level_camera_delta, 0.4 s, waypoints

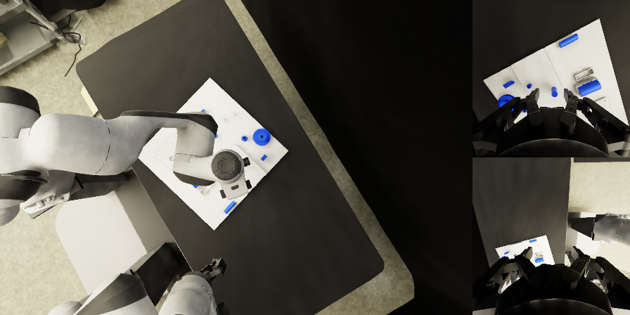R -91 862 -251, 1 100 2, -85 1 -53, 85. L -22 1094 18, 0 100 -1, -94 0 -35, 55. Camera 1176, 0 100 5, 100 0 0

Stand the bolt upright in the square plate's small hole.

L548511517500517501472
